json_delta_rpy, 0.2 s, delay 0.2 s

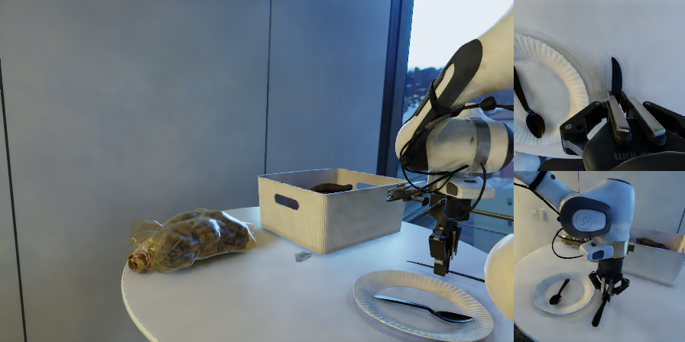R 255 -259 25, 0 1 -100, 4 -100 -1, 16. Camera 35 476 327, 74 -65 -15, -66 -75 3

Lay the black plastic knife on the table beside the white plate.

{"arm": {"rotation": {"roll": 0.0, "pitch": -0.1, "yaw": 0.2}, "grip": 0.01}}
